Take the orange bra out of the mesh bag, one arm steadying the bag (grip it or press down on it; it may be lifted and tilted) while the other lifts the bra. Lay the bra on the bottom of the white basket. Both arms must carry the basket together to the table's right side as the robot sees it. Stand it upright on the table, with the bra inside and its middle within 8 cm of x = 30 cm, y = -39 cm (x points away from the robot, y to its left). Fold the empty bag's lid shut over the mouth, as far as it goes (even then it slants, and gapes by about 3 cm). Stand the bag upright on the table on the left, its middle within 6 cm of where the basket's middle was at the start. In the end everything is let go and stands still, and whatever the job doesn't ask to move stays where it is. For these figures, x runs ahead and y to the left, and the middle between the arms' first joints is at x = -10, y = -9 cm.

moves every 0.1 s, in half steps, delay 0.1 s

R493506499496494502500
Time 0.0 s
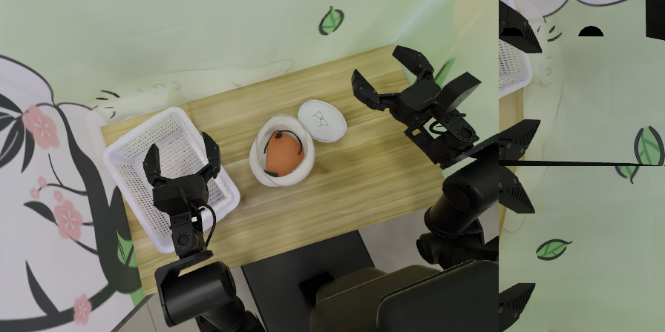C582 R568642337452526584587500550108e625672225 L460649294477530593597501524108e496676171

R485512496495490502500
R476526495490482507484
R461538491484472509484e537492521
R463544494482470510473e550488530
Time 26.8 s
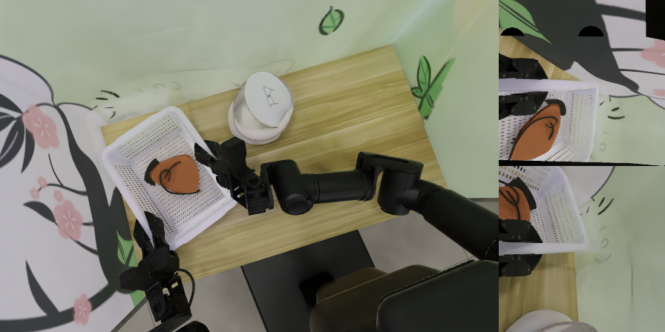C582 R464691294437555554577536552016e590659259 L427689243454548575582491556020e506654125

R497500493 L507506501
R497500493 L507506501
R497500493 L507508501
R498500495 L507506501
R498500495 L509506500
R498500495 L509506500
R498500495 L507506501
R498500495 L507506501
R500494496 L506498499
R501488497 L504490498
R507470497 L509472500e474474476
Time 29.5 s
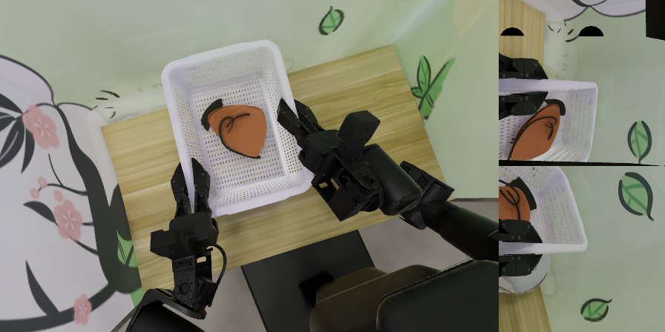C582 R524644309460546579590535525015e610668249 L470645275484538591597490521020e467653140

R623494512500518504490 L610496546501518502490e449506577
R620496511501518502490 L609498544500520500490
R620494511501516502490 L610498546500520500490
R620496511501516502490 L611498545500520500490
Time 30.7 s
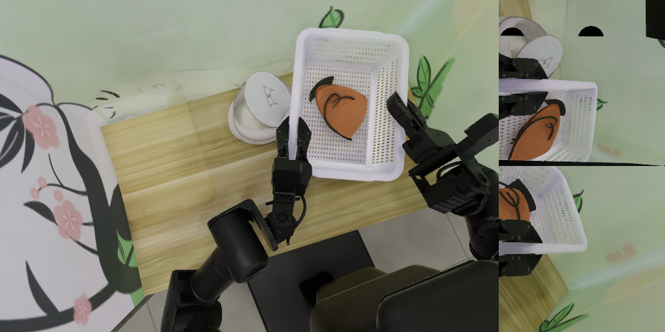C582 R591655315487548587592538493015e653660207 L530655302515540591599491488020e470667187

R582592499491514500490 L582588528489514500490
R582594499491514500490 L581588526489514500490e543516523
R582592499491514500490e527454458 L582588528492514501490
R565580500493510499490e531462480 L566580521494512501490
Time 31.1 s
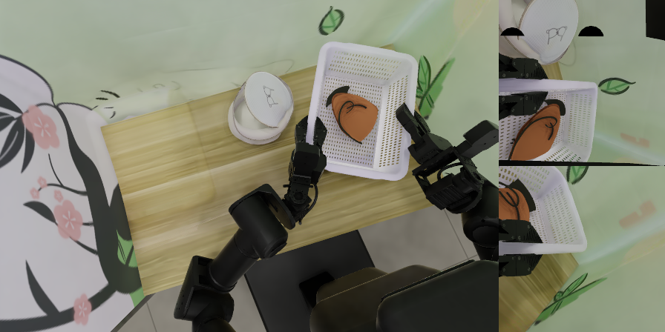C582 R608674315495553585591538482015e656652190 L545673308523546586597490479020e477670190

R550570500495508498490 L550570515494508501490
R524554500 L527554508
R509540500 L512542503
R501524502e517492510 L504528500
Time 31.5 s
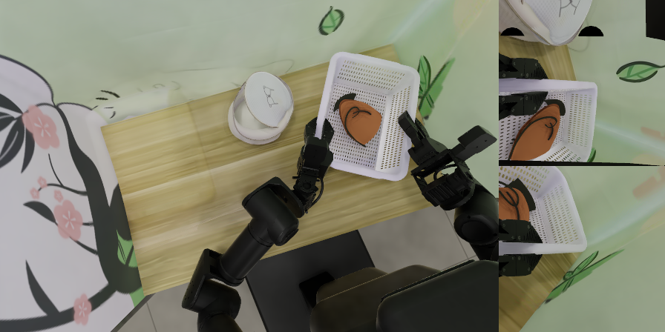C582 R616688315500556583590536476015e658648187 L553686311527548583596490475020e481671193

R496516502e522490515 L501520497
R496508500 L500512496
R497506499 L500510496
R497504499 L502510495
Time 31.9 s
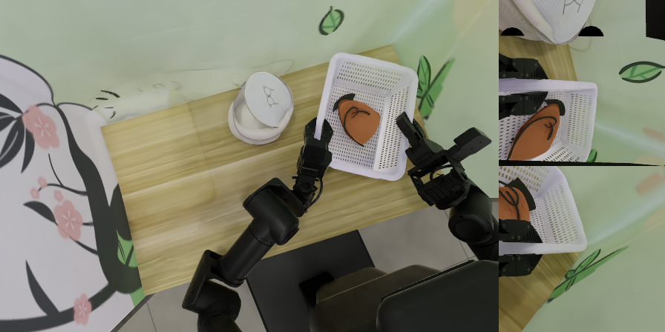C582 R616690316500555583590537476015e660647189 L553688311527548584596490475020e481671192

R497504499 L502510495
R497504497 L502510495
R497504497 L502510495
R497504499 L500510496
R497504499 L500510496
R497504499 L500510496
R497504497 L500508496
R497504497 L501508497
R497504499 L501508497
R497504499 L501508497
R497504499 L501508497
R497504499 L501508497
R497504499 L501508497
R497504499 L501508497
R497504499 L501508497
R497504499 L501506497
R499502498500498500531 L501506497498502501525
R499500498500498500531 L501504497498502501525
R502496499500500500526 L500492500502500499522
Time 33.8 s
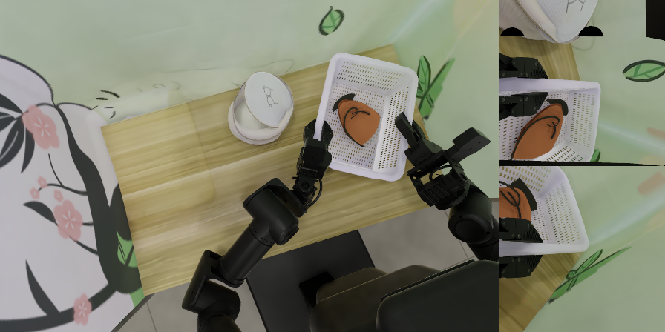C582 R616691315499556583590537476027e660647189 L554691310527549583596490474029e480671192

R503490503502500499510 L495480509504498498509
R506480504e517490510 L495464509
R508474503e520488511 L493448509
R510456502 L493412514507498497500
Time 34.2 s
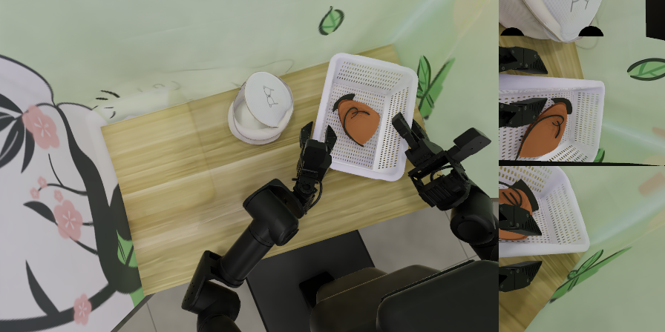C582 R616690315499556583590537476044e662645189 L553691309527551581596490474044e480671192

R512440501 L494388516507498497500
R512434503 L460394513506484489500
R513436505 L427412508504470479500
R511452504 L404438496499462472500
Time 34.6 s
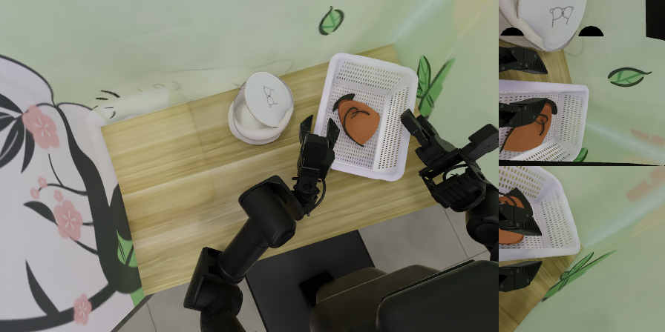C582 R617681314498557582590537476045e666642190 L548676309524550583597486481044e482671193

R509464505 L395444494498458470500
R506480504 L388454494498454470500
R504486505 L390460493496454471500e516508462
R503492503 L393476490494454472500e512504468
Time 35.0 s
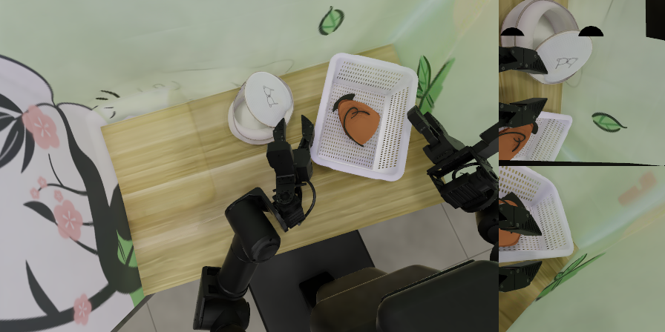C582 R618676314499556583590537477044e667641191 L528669306508551585594467511044e487674183

R503492503 L393484490496454476500
R503492503 L400500485492452477500
R503492503 L401504484491452475500
R501496502 L409510485491454475500e511502491
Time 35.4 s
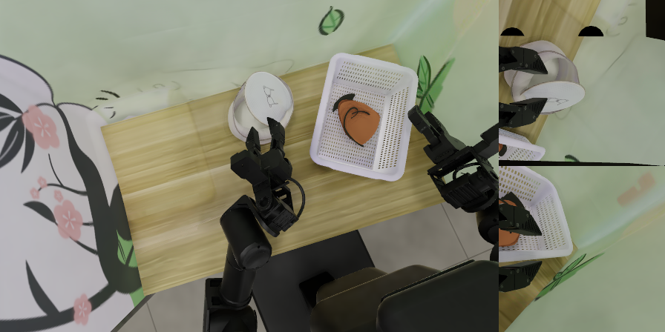C582 R618675315499556583590537477045e668640191 L507670303490558581578455542044e491675178

L407512486493456479500e498500496
Re510494509 L432508490494470487500
Re510492509 L452502495498478490500
L476494500501488493500e492498506
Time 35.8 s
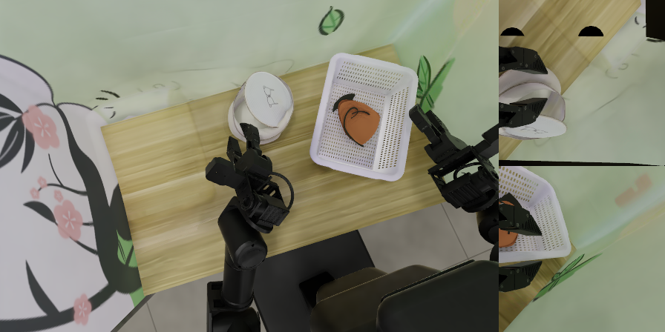C582 R618674315499555584590537477044e668640191 L492674299477565572558450564044e493676176

L487490501501494497500e485498505
L491486504
L492486506
L491488504
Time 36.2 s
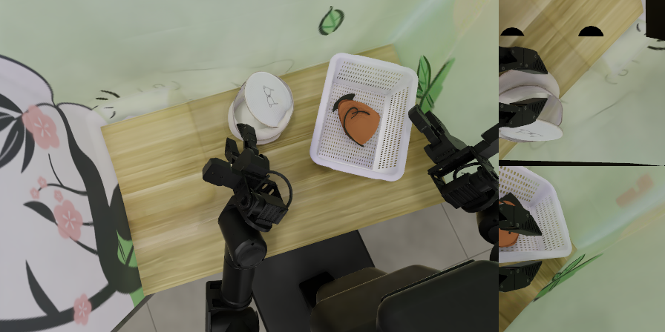C582 R618675315499555583590537477045e669640192 L492675299477566571557450565044e492675177

L491488504
L493488503
L495492502
L496496502
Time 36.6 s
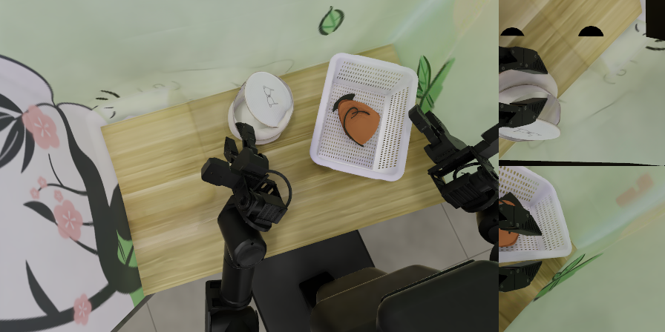C582 R618675315499555583590537477045e669640192 L491674300476566572556449565044e492675177

hold
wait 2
L503508507
L506520515
L516536521
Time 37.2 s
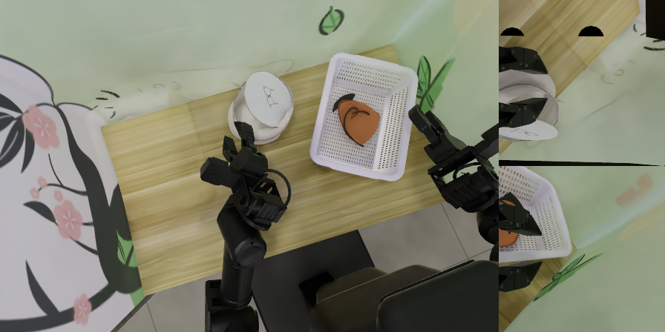C582 R618675315499555583590537477045e669640192 L490674301475565572556449565044e492675177

L521544523e486498504
L522544521e480496504
L518542516
L515530509498504501460
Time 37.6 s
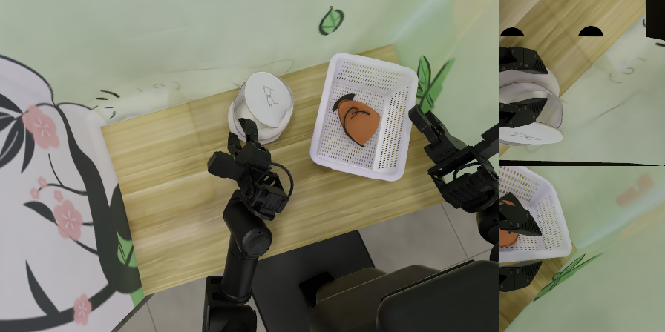C582 R618675315499555583590537477045e669640192 L493682305476565572556448565044e491675178

L511522506499502498460
L507512501500500500466
L505516496496500500482e487498501
L505516496496500500482e487498501
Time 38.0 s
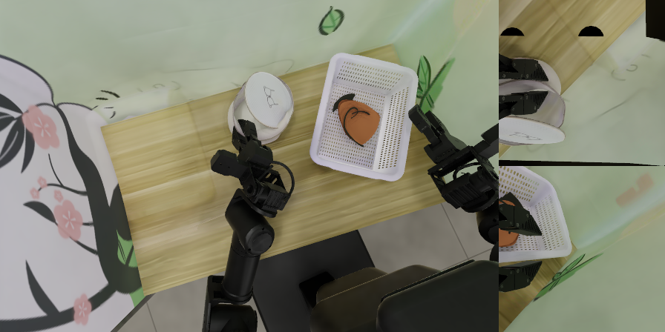C582 R618675315499555583590537477045e669640192 L494683307476563574556447564018e491675179

L505516496496502502482
L504516494
L502516495
L502516495
L502514495
L502514495
L502514495
L502514495
L502514495
L502514495
L502514495
L502514495
L505514496
L503504492
L500494491
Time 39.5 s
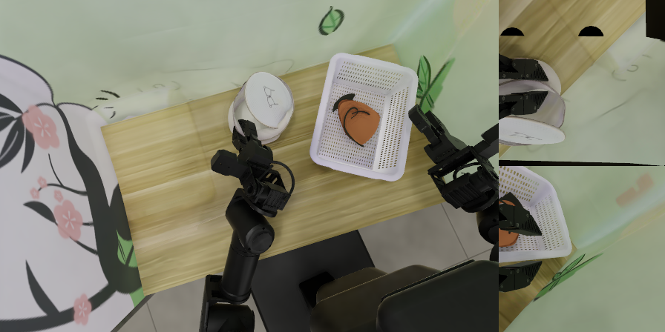C582 R618675315499555583590537477045e669640192 L494683307476564573556447564019e489675179

L492474482
L478454475498498501490
L444454452503490501490
L417464434504486500490
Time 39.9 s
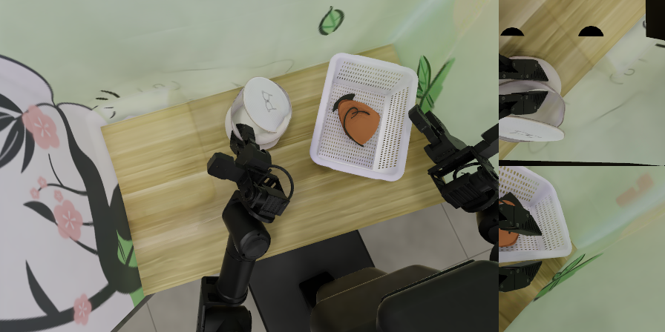C582 R618675315499555583590537477045e669640192 L490678300475565571555449566018e485673175

L403478418502484499490
L402476416503484501490
L405482417503484501490
L405488417502484499490
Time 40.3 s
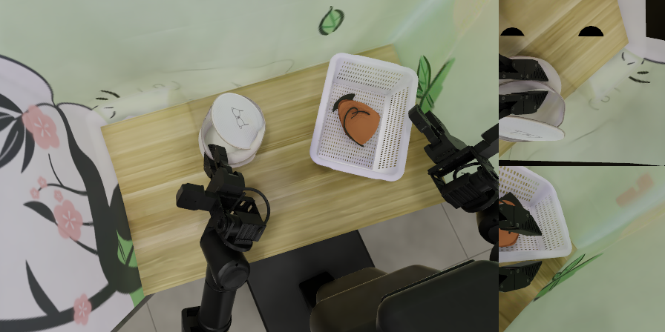C582 R618675315499555583590537477045e669640192 L473675285468566568548449571018e479669161

L404494415502484499490e497460403
L401498414503484501490e510456404
L403506413501484502490
L403510412501482502490
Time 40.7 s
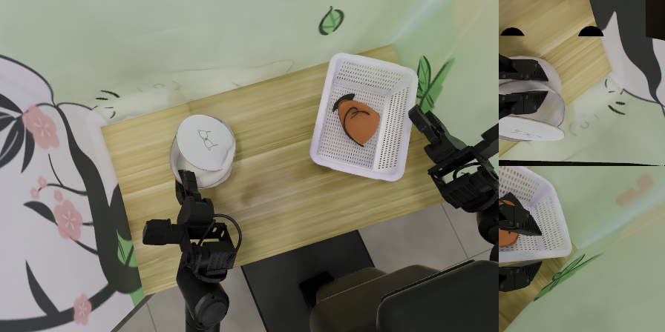C582 R618675315499555583590537477045e669640192 L453676268462565565540448575018e478661142

L417514425501486502490
L432518438500488500490
L461528465500492500490
L485532487
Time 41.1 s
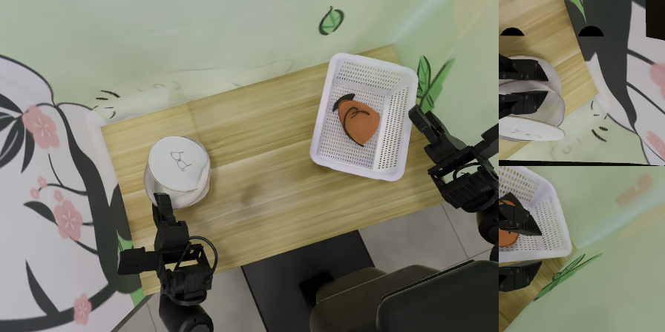C582 R618675315499555583590537477045e669640192 L438680255456565562535449579018e481652129

L501528497
L503528497
L505522496
L505514496
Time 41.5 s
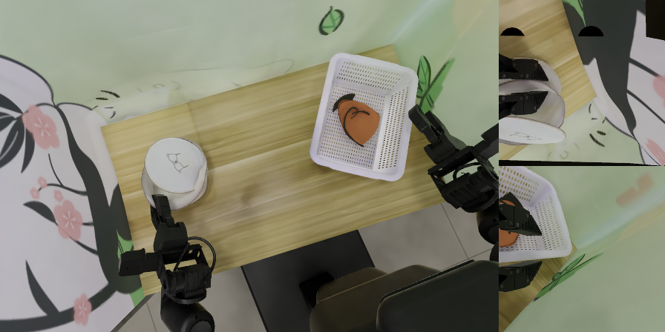C582 R618675315499555583590537477045e669640192 L437683255454564562535448578018e483652128

L505512498
L505510498
L505510498
L505510498
L505510498
L505510498
L505510498
L505510498
L505510498
L505510498
L505510498
L505510496498500496527
L505508496498500496527
L502504495499498498523
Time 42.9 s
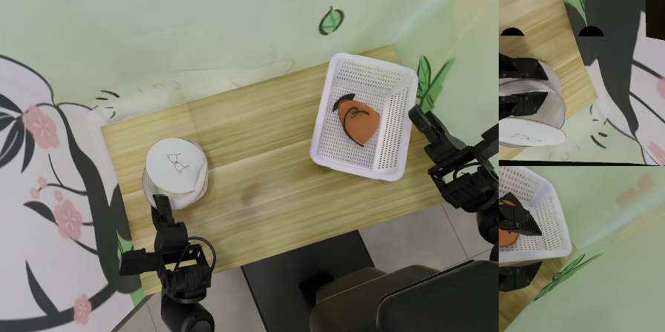C582 R618675315499555583590537477045e669640192 L437684254455565561534449579028e483652128

L500492500502498499509
L498480495
L493466488
L487444475
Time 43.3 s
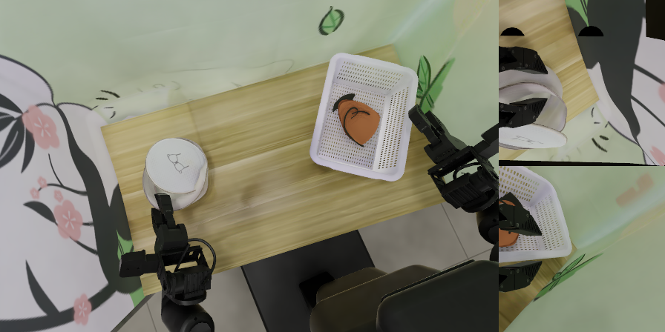C582 R618675315499555583590537477045e669640192 L437684253456566561533449579044e484651127

L483426466
L486408454
L490402443
L495424454
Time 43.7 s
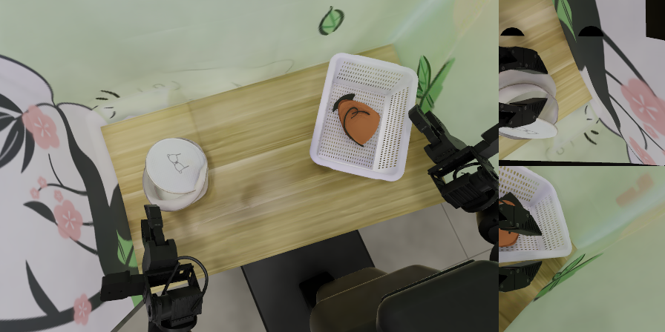C582 R618675315499555583590537477045e669640192 L436668243457566561532448579044e484643120

L495446467
L498472486
L498486495e511504500
L503494501e510510502
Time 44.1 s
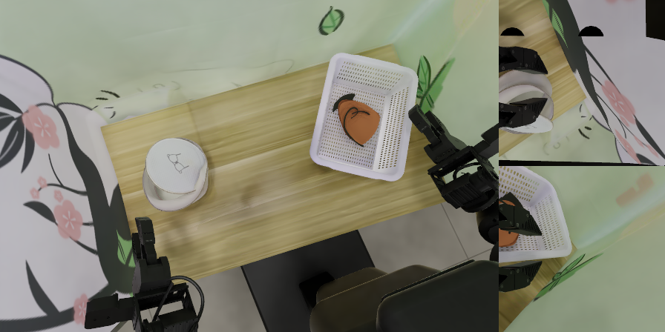C582 R618675315499555583590537477045e669640192 L435662239455566561533449580044e486637115

L499490503
L500492504
L499492503
L501494502
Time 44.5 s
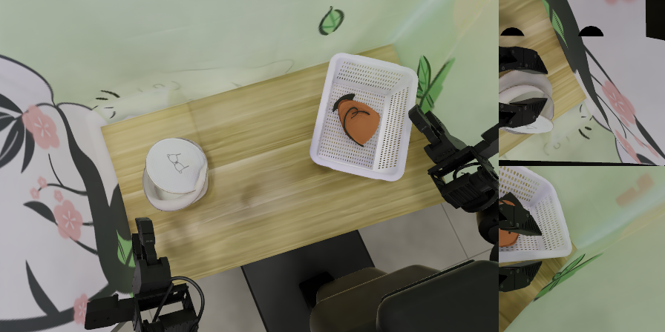C582 R618675315499555583590537477045e669640192 L435662238455566561533449579044e487638116

L501496502
hold
hold
hold
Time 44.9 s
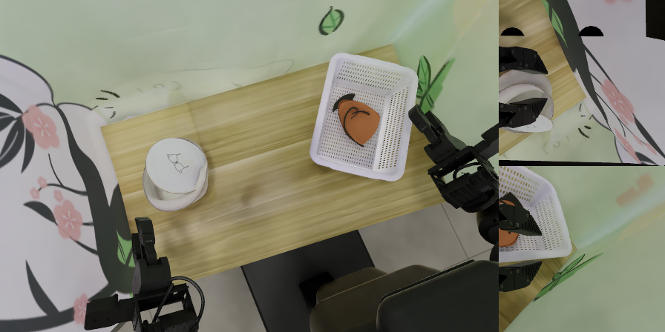C582 R618675315499555583590537477045e669640192 L435661239455565561533449579044e487639116

hold
hold
hold
hold
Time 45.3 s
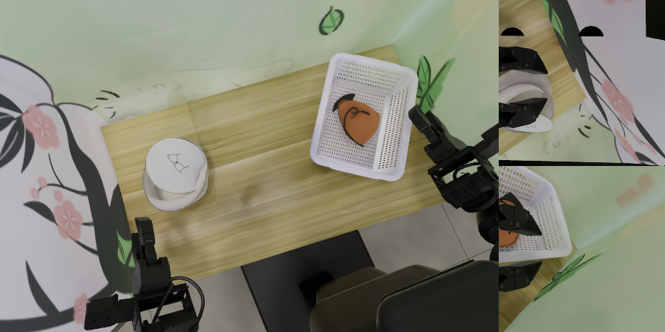C582 R618675315499555583590537477045e669640192 L435661239455565561533449579044e487639116

hold
hold
hold
hold
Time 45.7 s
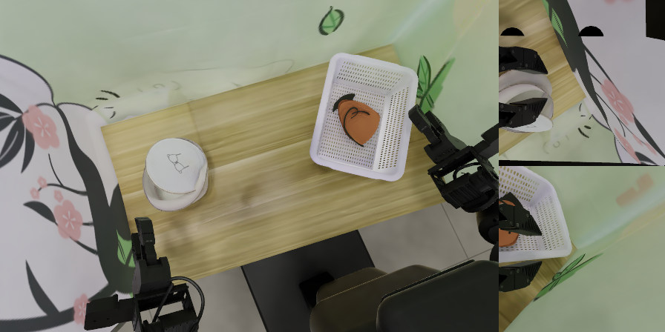C582 R618675315499555583590537477045e669640192 L435661239455565561533449579044e487639116

hold
hold
hold
